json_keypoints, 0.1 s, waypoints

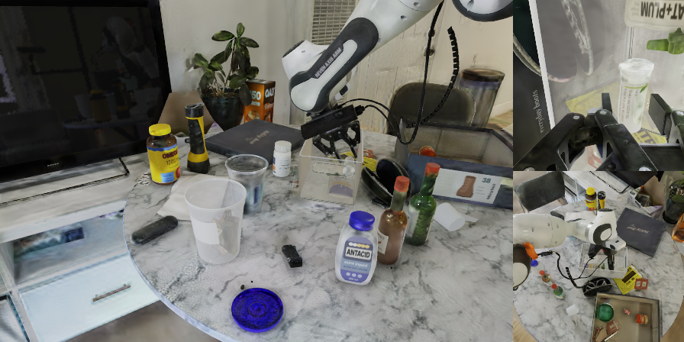R 660 -162 62, -29 -42 -86, 72 49 -49, 42. Camera 149 607 458, 69 -57 -45, -64 -77 0
{"arm": {"points": [695.4, -111.7, 164.6, 638.2, -177.5, 76.6, 682.7, -147.2, 46.6]}}

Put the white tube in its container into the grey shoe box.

{"arm": {"points": [704.5, -115.2, 131.0, 650.1, -181.9, 42.0, 694.3, -152.0, 13.2]}}
